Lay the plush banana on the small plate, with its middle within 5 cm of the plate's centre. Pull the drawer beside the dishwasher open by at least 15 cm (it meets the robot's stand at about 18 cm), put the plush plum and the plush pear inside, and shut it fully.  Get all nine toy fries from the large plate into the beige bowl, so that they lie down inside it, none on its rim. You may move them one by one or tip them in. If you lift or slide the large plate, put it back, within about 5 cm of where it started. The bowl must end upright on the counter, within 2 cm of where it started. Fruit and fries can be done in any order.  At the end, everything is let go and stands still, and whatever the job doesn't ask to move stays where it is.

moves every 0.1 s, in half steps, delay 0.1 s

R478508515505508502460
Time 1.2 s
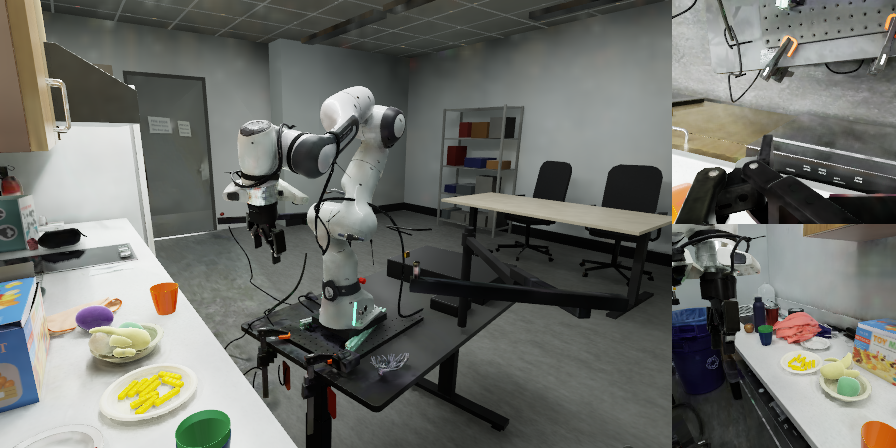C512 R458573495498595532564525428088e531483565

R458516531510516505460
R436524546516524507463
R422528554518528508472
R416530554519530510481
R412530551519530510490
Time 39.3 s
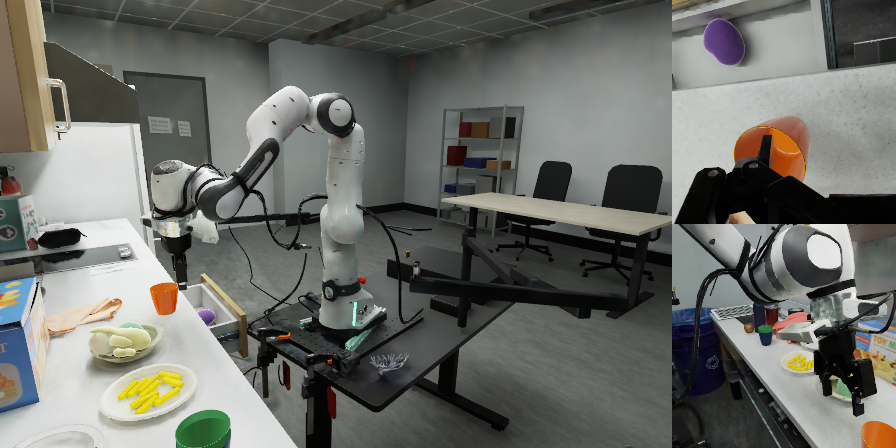C512 R393596507489595530539532414088e494479537

R467500393493518494500
R469504392493518494500
R469508392493518494500
R469510392493518492500
R469510392493518492500
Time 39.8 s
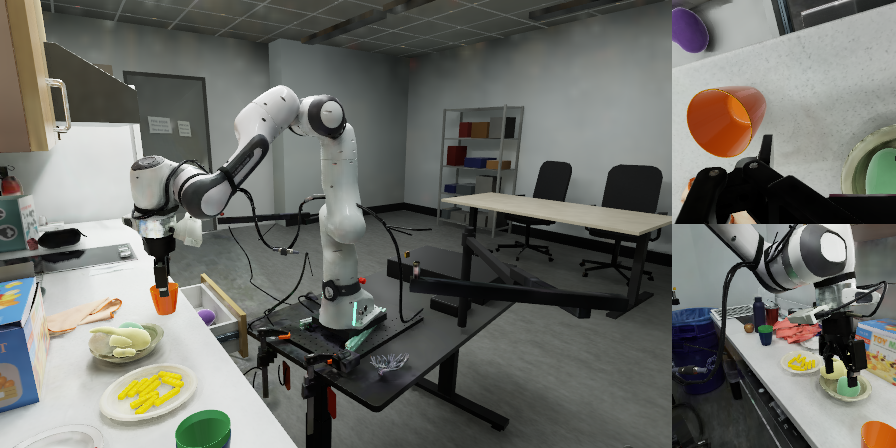C512 R389594490491596526531527409088e486481533

R469512392493518492500
R469514392493518492500
R471514391493518492500
R471514391493518494500
R471514391493518494500
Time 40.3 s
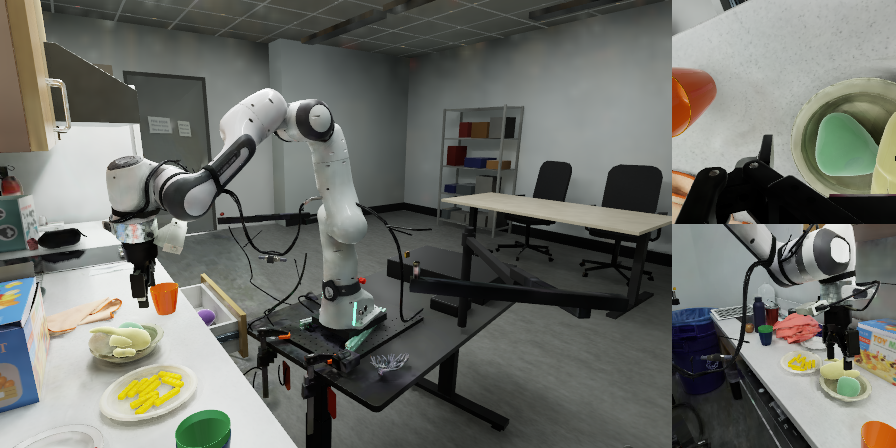C512 R386594472494598521523522405088e477485529

R477514419495514493500
R479514424495514493500
R480514431495512493500
R480512433495512493500
R485512446497510493500
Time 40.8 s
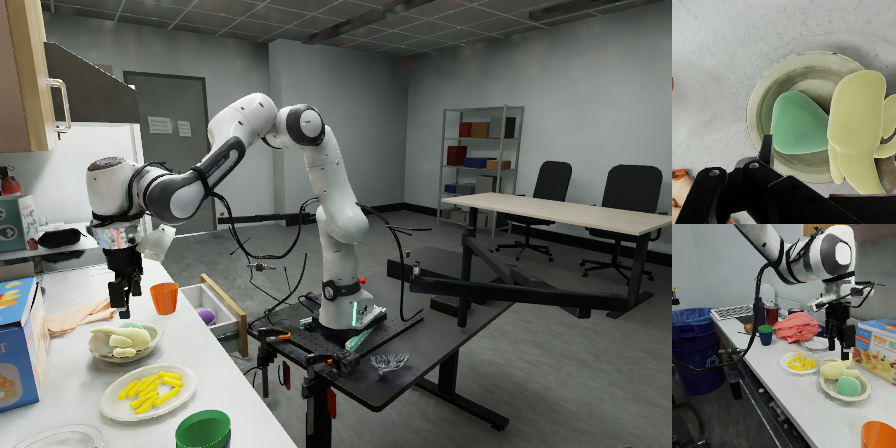C512 R383595459494598517517518403088e471489524

R488514451497510493500
R489514455499510492500
R490512457499508492500
R490512459499508492500
R491512461499508492500
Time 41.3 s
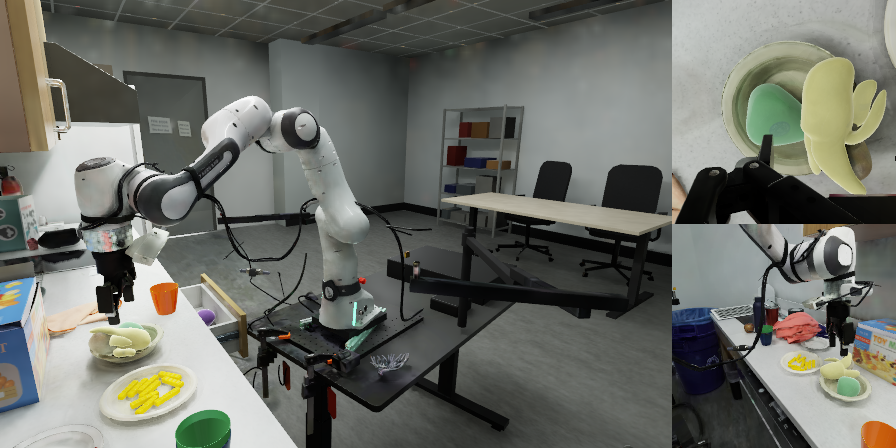C512 R381595453495599515514516402088e468491522

R491512465500508494500
R491512467500508494500
R491512467500506494500
R494512474500506494500
R494512479500506494500
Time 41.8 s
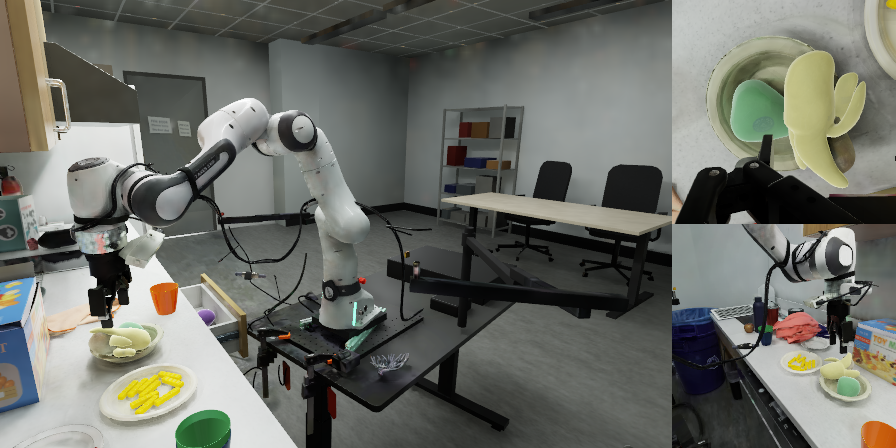C512 R381595449495599514512514402088e466493520

R496512484500506494500
R497512486502504493500
R498512488502504493500
R498512488502504493500
R497510486500504494500
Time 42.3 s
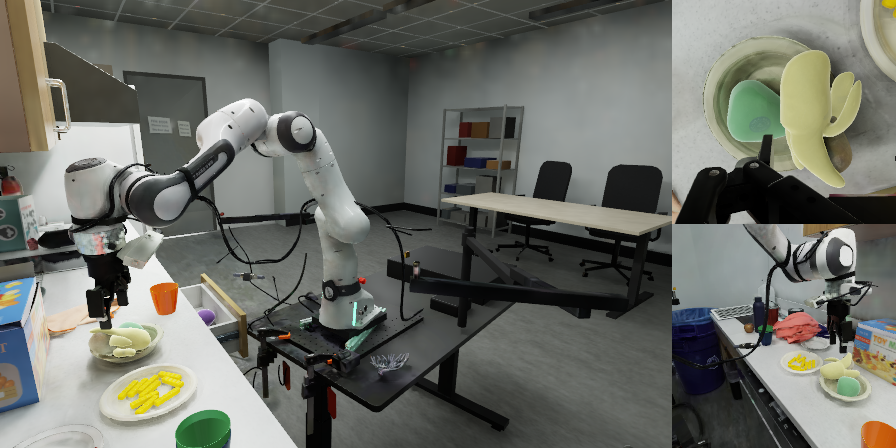C512 R381596448497599514511515402088e465494519

R496508489
R495502493
hold
R500496500
R503496501
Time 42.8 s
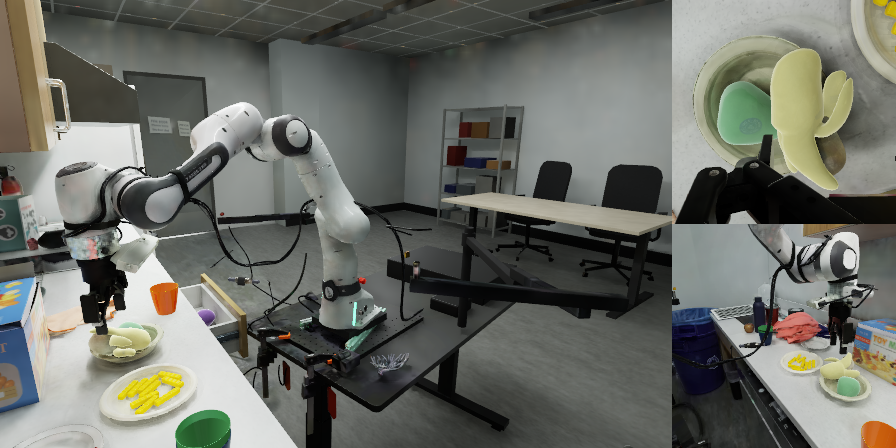C512 R380597446499599514510514401088e462496518

R503498503
R504498505
R502498506
R502498506
R502498506
R502498506
R502498506
R502498506
R504498505
R503498503
R505500502
R503500503
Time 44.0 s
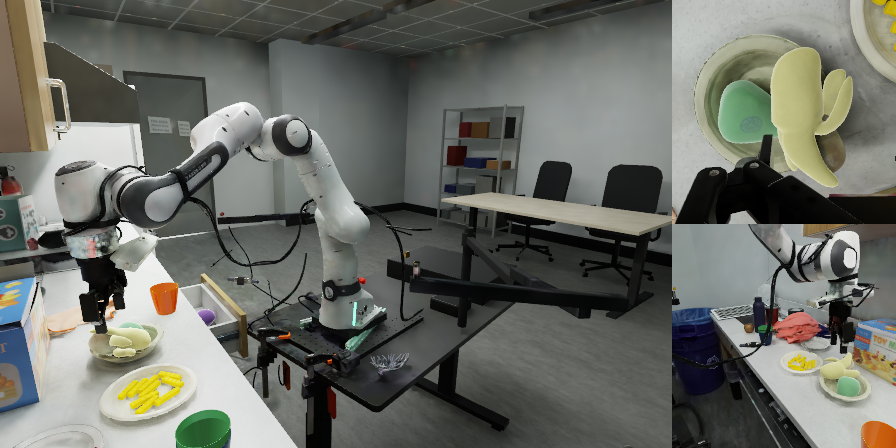C512 R380597446499599514510514401088e462496518

hold
hold
hold
hold
hold
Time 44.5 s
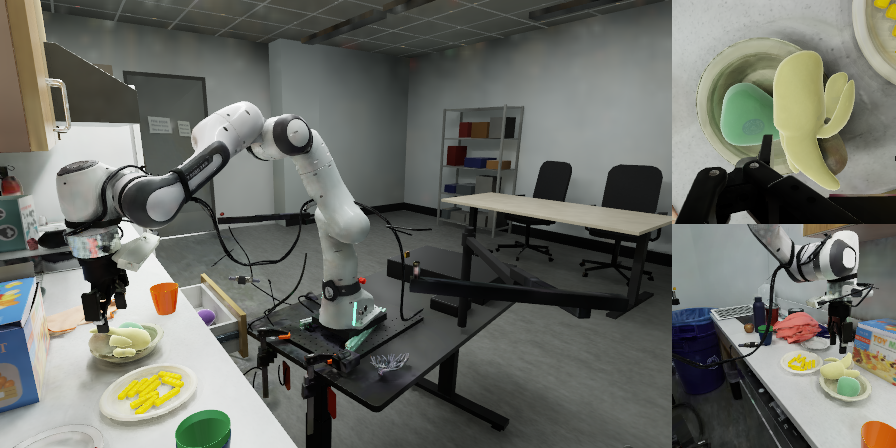C512 R380597447499599514510514402088e463495518

hold
R506516504501496515500
R515530511504492528500
R521546520510488541500
R529552525512486549500
R522552524510488541500
R511546522505492530500
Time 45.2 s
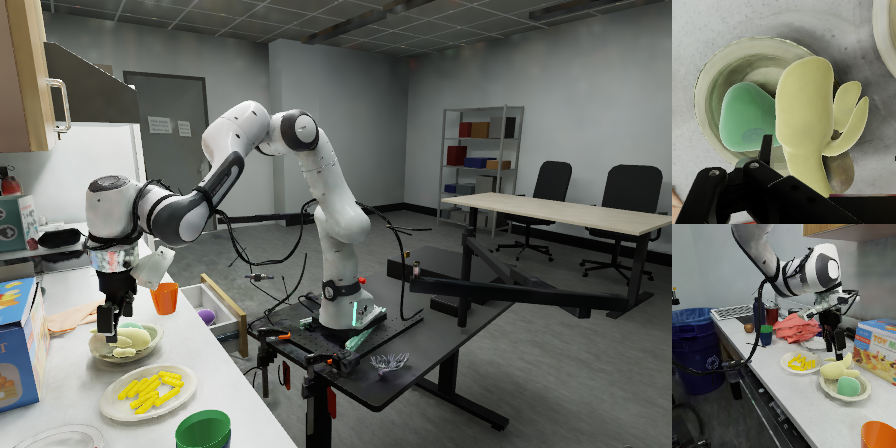C512 R383604448482597518512520403088e467493519

R496536519502494521500
R485522512499496515500
R481518507500498511500
R481514501499498509500
R481516496498498507500
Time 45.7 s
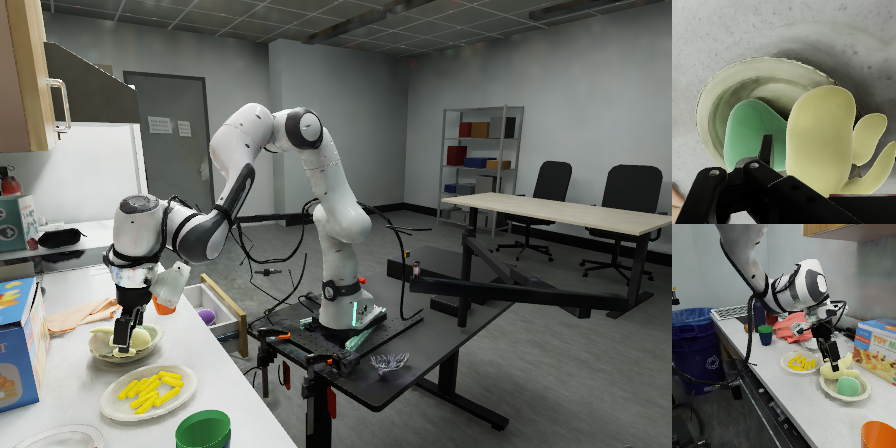C512 R385611453474595520512523403088e470491519

R482518492498496507500
R482520492498496507500
R481522490500496506500
R480524488500496506500
R480520486500498506500
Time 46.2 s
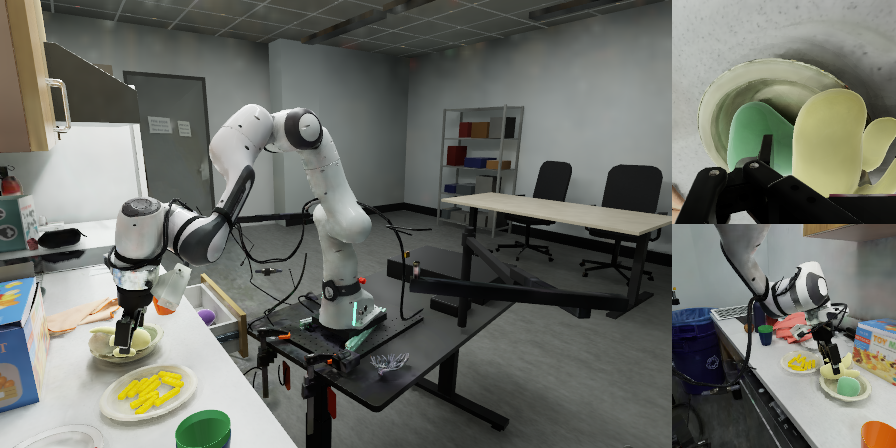C512 R384612454474594520512523403088e469491519

R482518486498498507500
R483512483498496507500
R483510483498496507500
R483510485500496506500
R483510485500496504500
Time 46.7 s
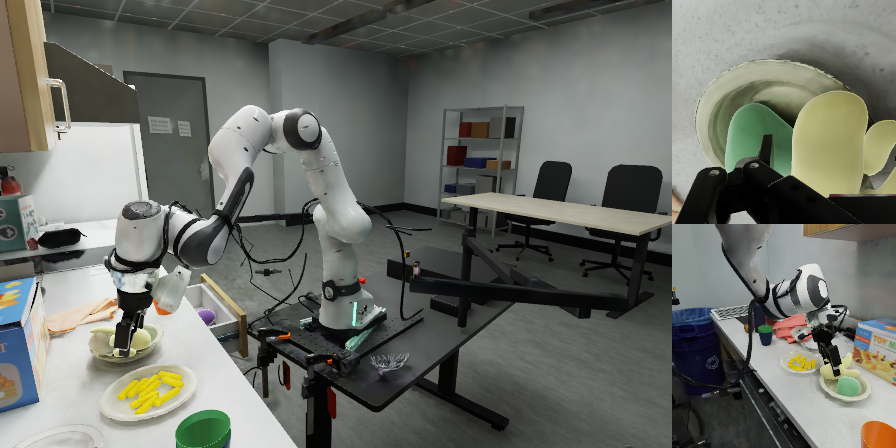C512 R383613454473594520512523403088e469492519

R486510486
R489506487
R488502492
R491498493
R494498496
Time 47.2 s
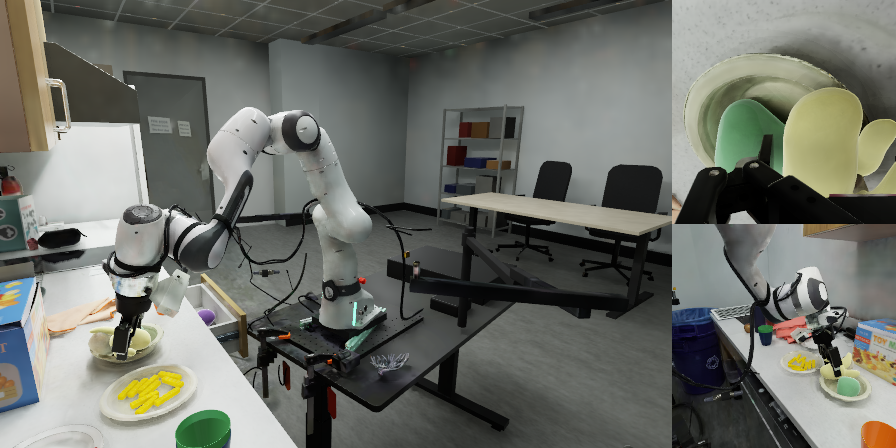C512 R382615453471594519513523404088e468492518

R497498499
hold
hold
hold
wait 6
R501500504500500500460
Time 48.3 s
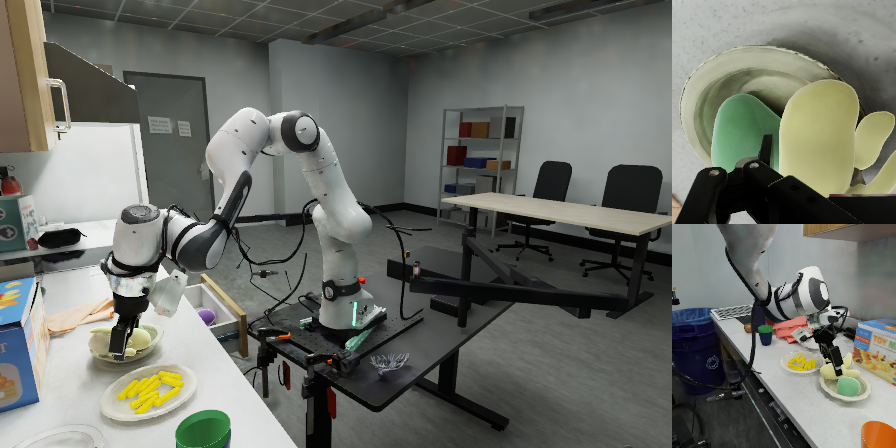C512 R381615452471594518513523403088e467493518

R501500504500500500460
R501500504500500500460
R501500504500500500460
R503500501500500500460
R503500501500500500460
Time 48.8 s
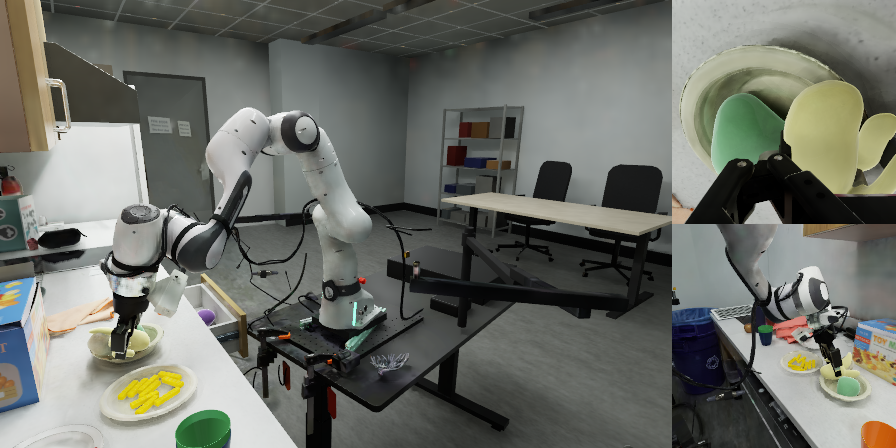C512 R381615452471594518513523403064e468493518

R503500501500500500460
R503500501500500500460
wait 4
R503470501
R503440501
R503418486502494499490
R506406470501488497490
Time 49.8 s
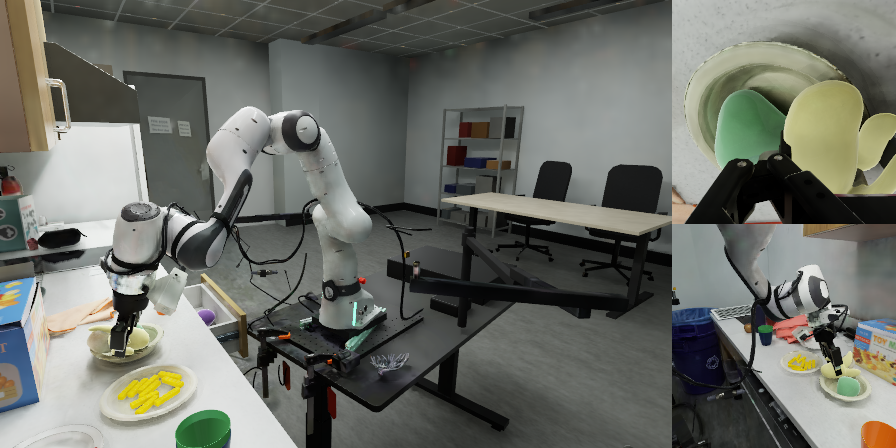C512 R381612452470594519512523404064e468492518

R508426443502474495490
R509450424502462495490
R509478411503454492490
R506494404505452492490
R499504397505452492490
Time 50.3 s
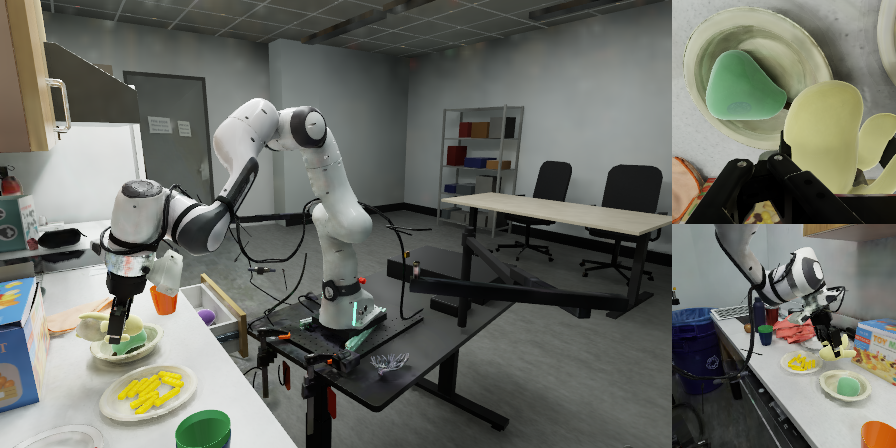C512 R383601443467593515530525408064e472490518

R495508393505450492490
R491508392503450492490
R489508393503450492490
R488506391504450494490
R487506389504450494490
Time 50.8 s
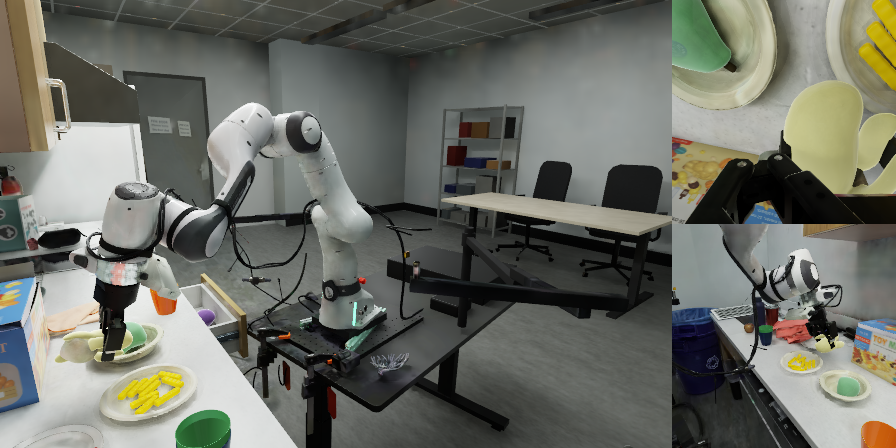C512 R385602426467594507556526422064e468495513

R487506389504452494490
R487506389505452496490
R486508392505452496490
R489512393505452496490
R489520395502460495490
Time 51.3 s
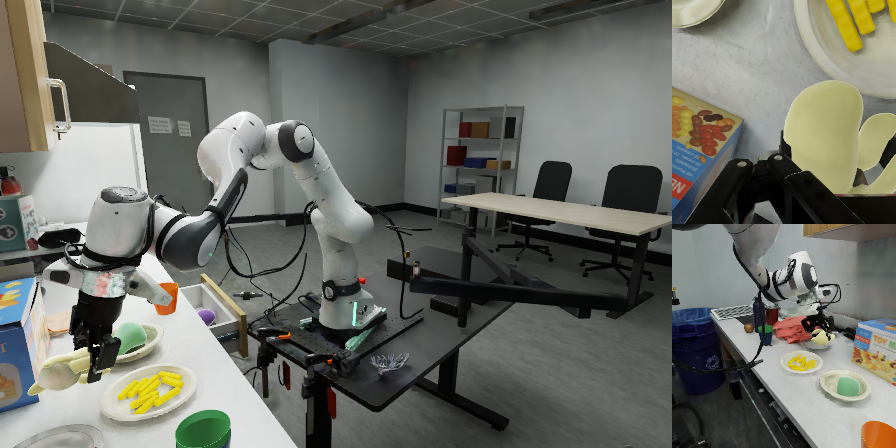C512 R386603409468595500578526442064e463502507

R490528397503468497490
R491538405503478497490
R493544415501488497490
R492540430501492497490
R488538447
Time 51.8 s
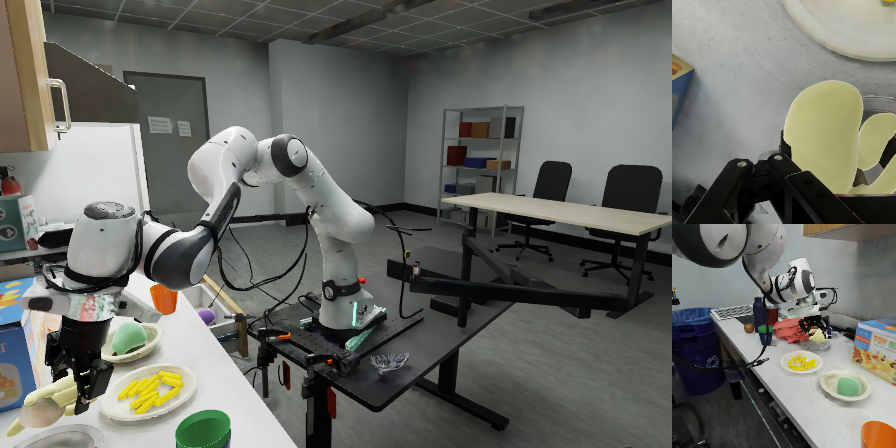C512 R388608394470595496586525456064e459511499

R485534461
R484528470
R482522477
R484518480
R483518485
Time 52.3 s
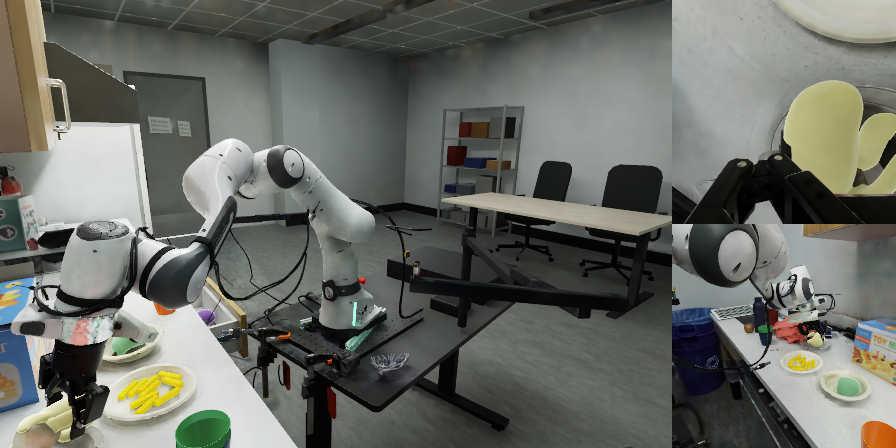C512 R389614389471596496587524457064e458517495

R484518487
R484518487
R484516487
R484510487499500503517
R484506487499500503517
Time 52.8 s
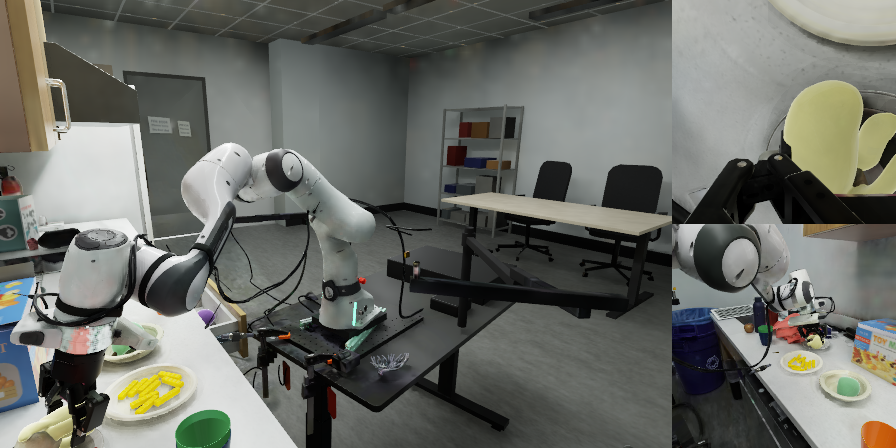C512 R389618389472596497587524457064e457520494

R483502485497500503517
R485500484497500503512
R485500484
R485500484
R486502486
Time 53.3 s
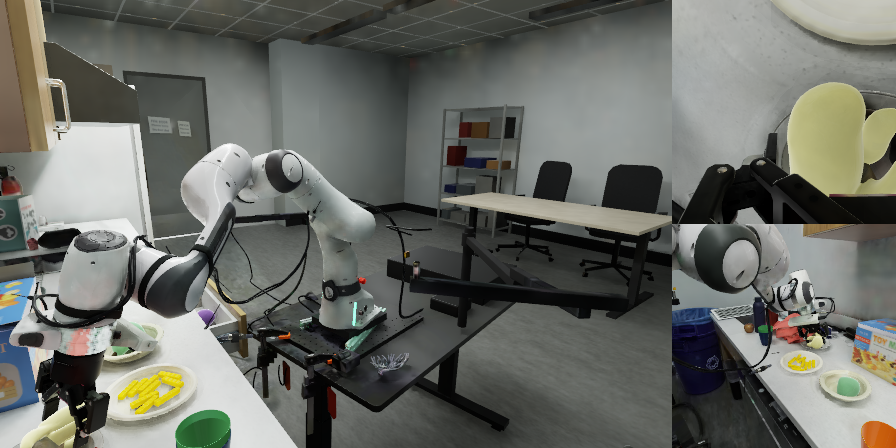C512 R388618388471596497587525457081e457520493

R489504489
R493504494
R497502497
hold
hold
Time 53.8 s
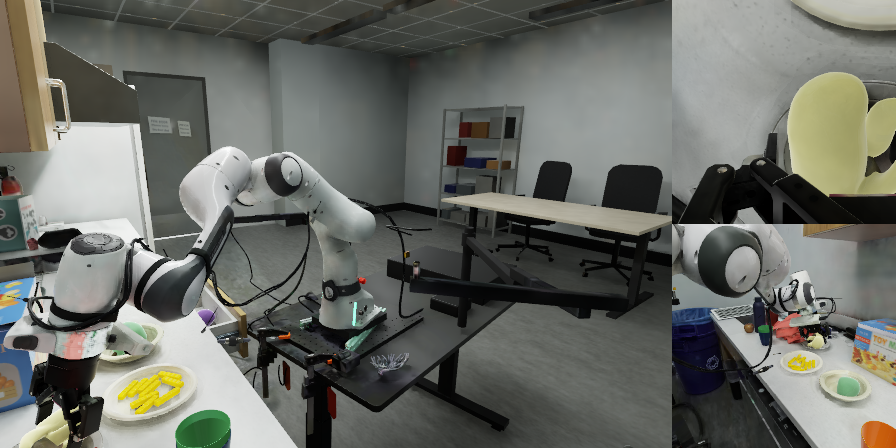C512 R386619387470595496586525457081e457522492

hold
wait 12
R512470504
R519442505
R523420527501498497507
R528410551504496494507
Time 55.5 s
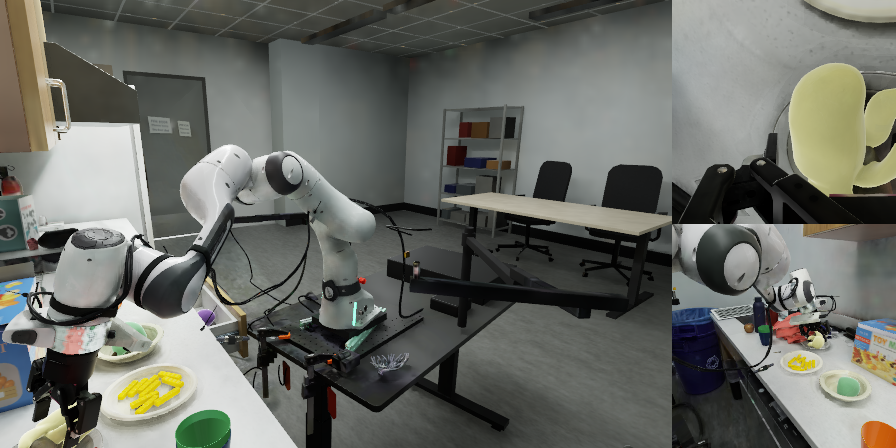C512 R386615386469595495586526457082e457520494

R523432581506496487506
R515456601507496484500
R509480612509496484500
R507492613506494483500
R509496606506494483500
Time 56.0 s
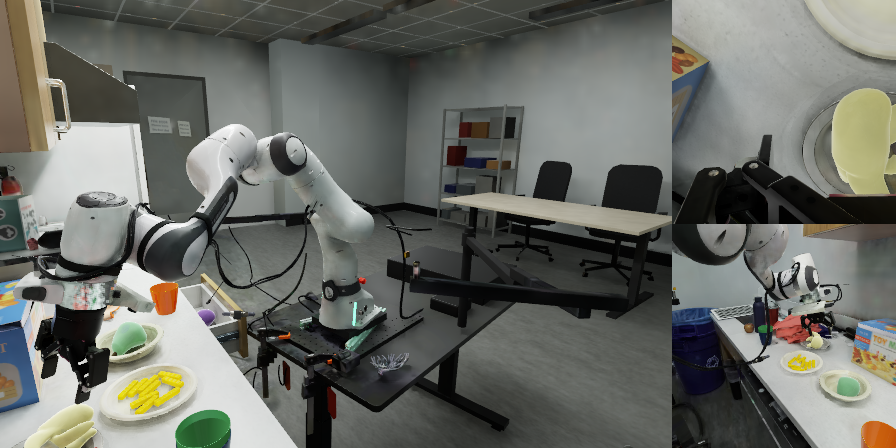C512 R385604398472596496588524459088e459509502

R508494600502494484500
R508490593501492485500
R509490591501492485500
R509488589501492485500
R506488588499492487500
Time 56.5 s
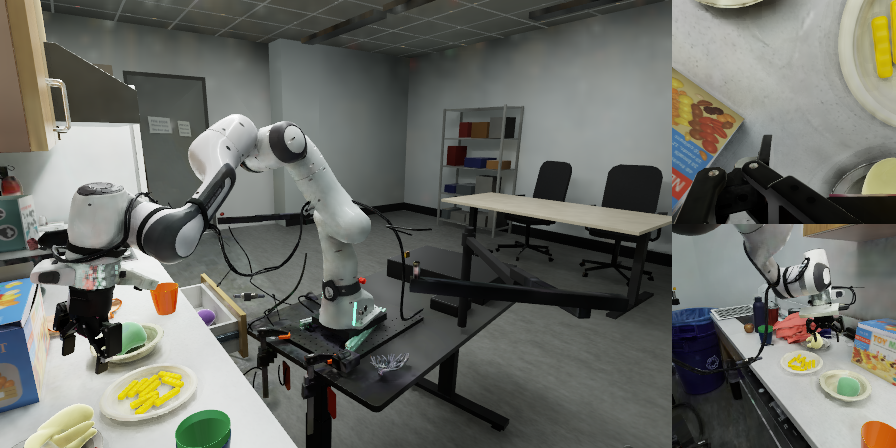C512 R382604417480598498591518463088e459502512

R505486586499492487500
R505486586499494487500
R505486584499494485500
R505486584499492485500
R504486582499492485500
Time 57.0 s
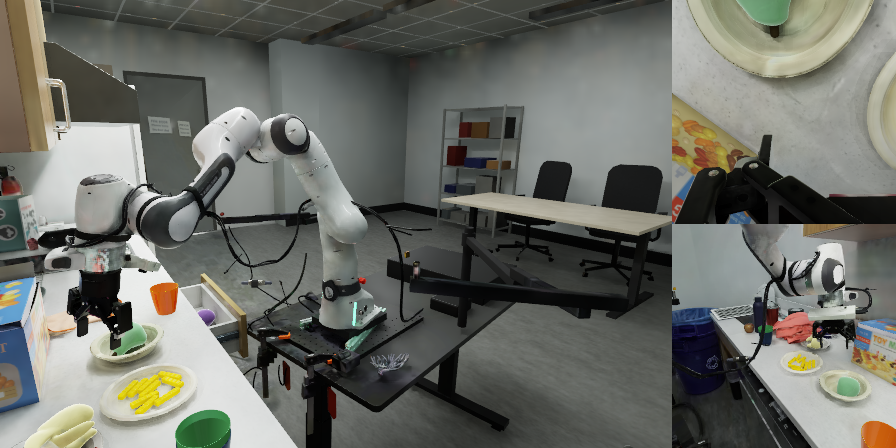C512 R378602435486599499593513466088e461496520

R505486584499492487500
R505484584499492487500
R506484583499494487500
R511486556500494489500
R513486551500494489500
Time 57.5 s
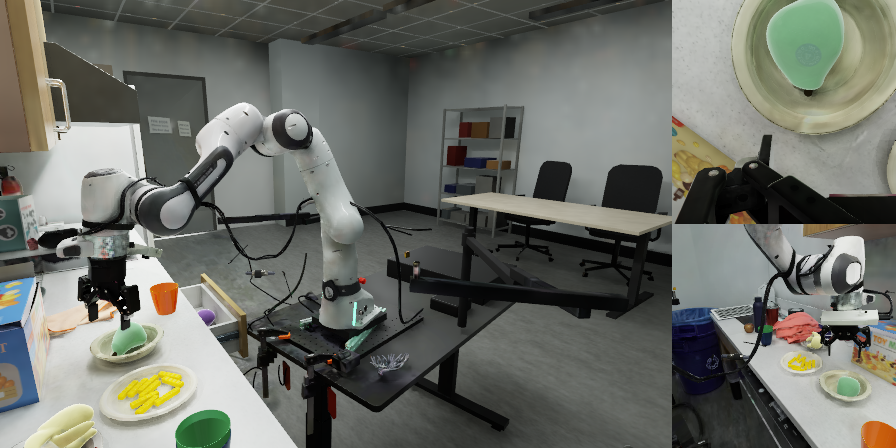C512 R375601451491600499595508470088e463493527

R515486544499494487500
R517486543501496487500
R517486532500496489500
R515486527500496489500
R517488521500496489500
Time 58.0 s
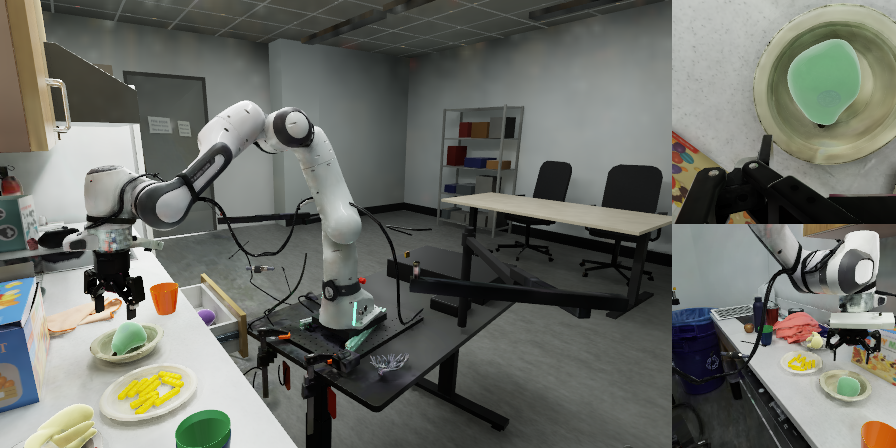C512 R373600460494600500596505472088e464491530

R516488520500498489500
R515488518499498492500
R515488518499498492500
R517488517499498492500
R517488515499498492500
